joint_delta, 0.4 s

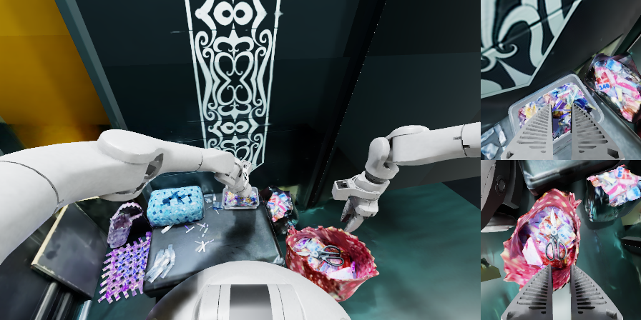R joints 56 -61 -140 -99 31 -32 45, 456 -371 341, 0 0 -100, 99 -13 0, 34. L joints -25 10 116 -53 -110 26 20, 667 2 273, 47 -16 -87, -45 -89 -8, 35. Base. Camera 44 24 972, 78 0 -62, 0 -100 0

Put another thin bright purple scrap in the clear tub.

R500500500500500500500502 L507488502518504498492498 B500500500
